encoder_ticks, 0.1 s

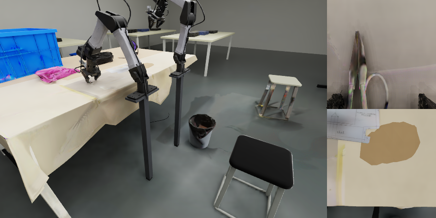R joints -14 76 100 -83 -7 -11, 276 -273 1072, 51 0 -86, -1 -100 -1, 94. L joints 6 115 67 -15 8 12, 448 252 757, 46 -9 -88, -15 -99 3, 59. Camera -564 879 1143, 47 -73 -50, -84 -54 0
1891,2914,3182,1099,1972,1919,94,2118,3351,2808,1877,2134,2183,59

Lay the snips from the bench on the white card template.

1891,2914,3182,1099,1972,1919,94,2117,3362,2808,1890,2110,2162,58
